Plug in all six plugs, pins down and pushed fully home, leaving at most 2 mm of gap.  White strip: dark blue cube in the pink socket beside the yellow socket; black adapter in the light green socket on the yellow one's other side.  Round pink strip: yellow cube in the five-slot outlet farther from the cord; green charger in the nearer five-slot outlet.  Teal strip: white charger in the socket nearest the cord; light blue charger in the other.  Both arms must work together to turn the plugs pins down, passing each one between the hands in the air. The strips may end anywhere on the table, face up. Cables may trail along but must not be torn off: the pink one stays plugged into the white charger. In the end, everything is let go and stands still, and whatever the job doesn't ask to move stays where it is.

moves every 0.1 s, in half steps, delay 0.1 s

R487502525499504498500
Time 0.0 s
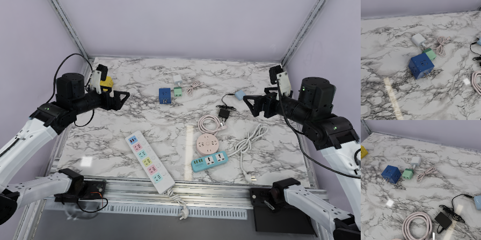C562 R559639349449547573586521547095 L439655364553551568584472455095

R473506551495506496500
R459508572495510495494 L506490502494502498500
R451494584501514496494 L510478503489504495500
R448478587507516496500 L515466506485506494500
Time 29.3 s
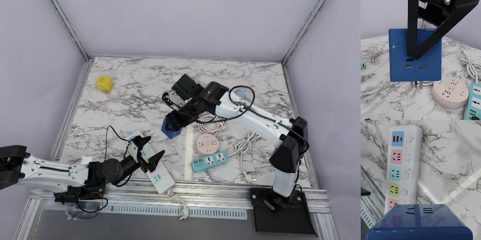C562 R489671335447585499566542562059 L475676319574511566567488427079

R574442531509504507490 L552466546516512494494
R562450524505504505490 L545466533514510494500
R568448525507506506490 L542464535515512492493
R567448519507504504490 L539468538516512494493
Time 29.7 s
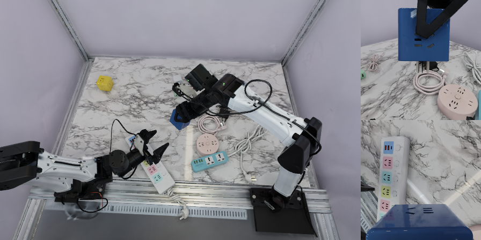C562 R497666342445584505568541561059 L480676326575509566567492426071

R577444522509504505490 L541470555518510495495
R563450512507502504490 L534472541516510496500
R569450513507506504490 L530470540518512497493
R570452509508506502490 L527470543519514499493
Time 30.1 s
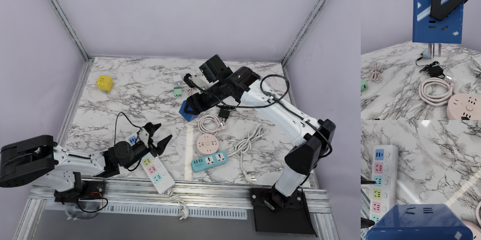C562 R507661348445582511570539560059 L483676334575506566566496425064

R580452512508506502490 L527470558520512502500
R567456506508506502490 L525474542516512500500
R573456508509508498490 L521474543518514503500
R574458504510512494490 L516474548519516505500
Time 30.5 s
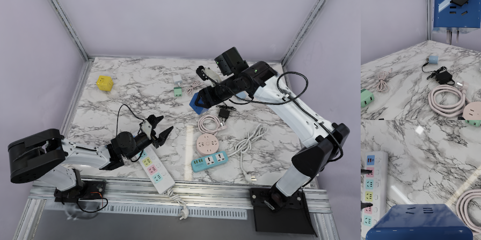C562 R517656353445582517573537558059 L485675342575504565565502424059

R577460507511514491490 L512474560521516508500
R534478497508512486490 L507472564521516512500
R489496487505510481490 L505474557521520514500
R450508480502508478490 L501480554518522518500
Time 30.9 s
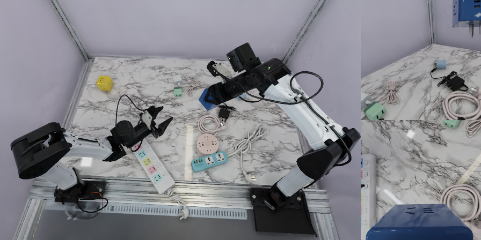C562 R524654355450583523577531555059 L484672352577501564564510424059

R427514473499506481490 L494486550515522521500
R427526477497510482490 L489490545512522522500
R436534478497512482490 L486488542512524524500
R458520486497514487490 L493488525509522519500
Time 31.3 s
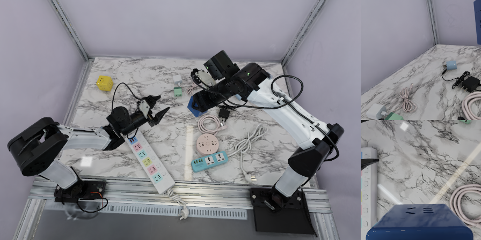C562 R512657349457587522578524558059 L480669362579503561559520422059

R455512483501512490490 L486476519510522517500
R452510478503512490490 L480468513510522515500
R440516471503510488490 L467456520510522515500
R451514474503508490490 L473454515509520511500
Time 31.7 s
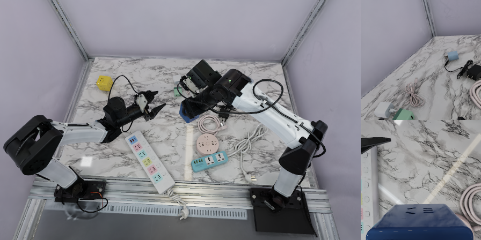C562 R503662345462590522580520557059 L476669368582508557553527419059

R452518472503508490490 L476456506507520510500
R456518471505510491490 L476464497506522510500
R447518466507510491490 L469462500505522512500
R456512473506510493490 L473462499506518508500
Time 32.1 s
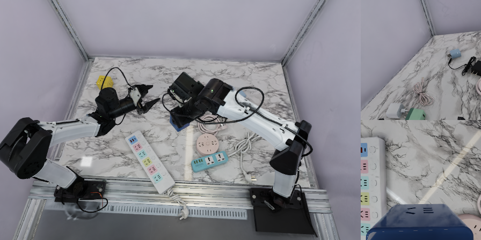C562 R494666339466591521580517558059 L471665371584511553547532418059

R453514466506508493490 L479460494507518506500
R455514469508510494490 L482466489505518505500
R448516463510510494490 L480466490505516505500
R459512470507510496490 L483466493505514504500
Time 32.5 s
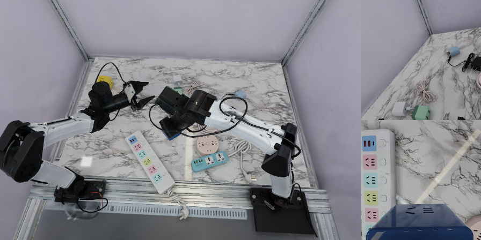C562 R486671332469592522580513559059 L467662372586513549543534416059

R458514463507508496490 L488466490503512503500
R458514463509510496490 L493470490504512501500
R452516457513510497490 L490470491504510501500
R462512466511510497490 L492470492504510501500
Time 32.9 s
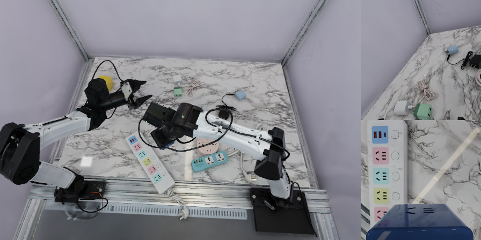C562 R479676324471593523580510560059 L465661372587514547540536416059

R461516462511508497490 L494472492504508499500
R460516464513510499490 L498470493504508499500
R456520456515510500490 L498472493502508499500
R466514467515510500490 L498472493502508499500
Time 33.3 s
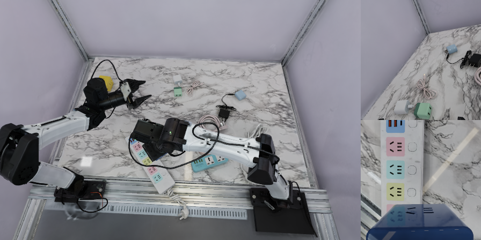C562 R473681315474593524579506561059 L464661372587514547539536415059

R466518466514508502490 L498472493502506499500
R472518473513508504490 L497474495505506497500
R474518480513510504490 L499484496
R480526482512510501490
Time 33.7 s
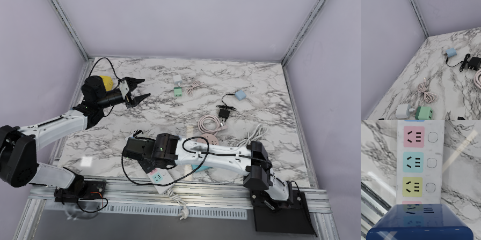C562 R468684307473592527578505562059 L464657371589513545538537415059

R486534484511508497490 L500504500
R493532490509508496490 L500504500
R498528501509508496490 L499504502
R504524509509510496490 L499504502
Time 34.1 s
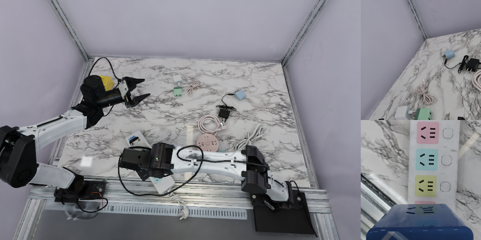C562 R465688303472592528578505562059 L464657371589512543536537415058

R505524512509510496490 L499504502
R506526510509508496490 L499504502
R506528510507508496490 L499504502
R504526507507508498490 L499504502
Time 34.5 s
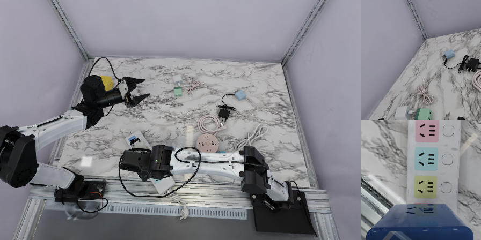C562 R465690303473592529579504561059 L464657371589512543536537415058

R502518507509506498490 L499504502
R504512507509506498490 L499504502
R504506507509506498490 L499504502
R504502507507506498490
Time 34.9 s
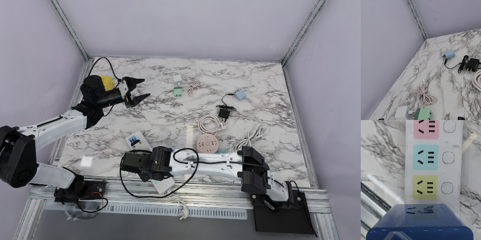C562 R465694303473592529579504561059 L464657371589512543536537415058

R504500509507506498490
R506500508507506498490
R504500507507506498490
R505502505505504497490
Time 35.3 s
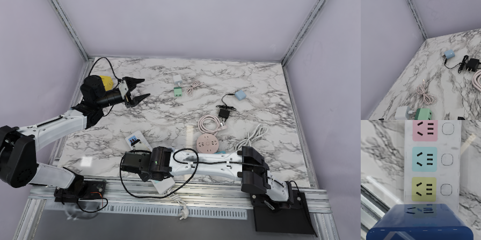C562 R465694303473591531580503560059 L464657371589512543536537415058

R503502503
R504502501
hold
hold
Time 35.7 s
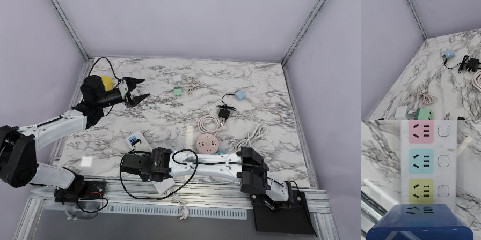C562 R465694304474591533581501559059 L464657371589512543536537415058

hold
hold
R498496499
R496496499
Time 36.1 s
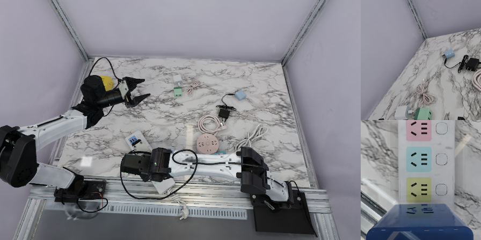C562 R466694304475591533581500559059 L464657371589513543536537414058

R496496499
R496496499
R498496499
R498498499
hold
R499504498
R499510498
R501510498
R499514496502502501490
R501518496
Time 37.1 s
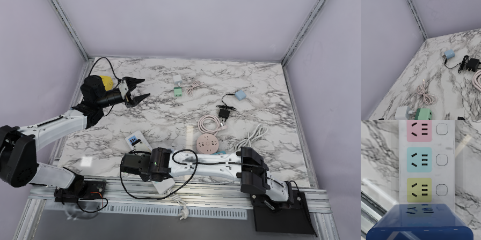C562 R466694304475591533581501559059 L464657371589512543536537415058

R501522496
R502526499
R506526502
R506526502502502499490
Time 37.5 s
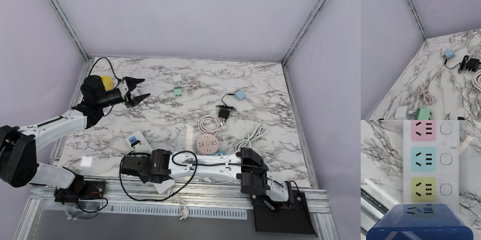C562 R465694303474591533580501559059 L464657371589512543536537415058

R506524502
R506520502
R506516502
R505514504
